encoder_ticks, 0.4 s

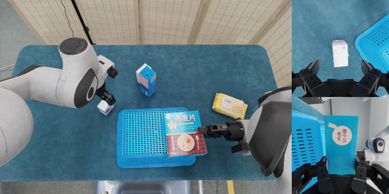R joints 2 32 -37 -137 63 68 53, 340 -232 148, 0 100 -3, 5 3 100, 48. L joints -12 6 1 -135 1 139 -20, 490 153 146, -2 1 -100, -59 -80 1, 85. Camera 209 -27 830, 38 0 -92, -1 -100 0
2069,2418,1632,493,2768,2820,2655,48,1911,2111,2062,507,2055,3633,1817,85

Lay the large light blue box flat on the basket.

2038,2467,1659,527,2805,2799,2616,48,1911,2111,2062,507,2055,3633,1817,85
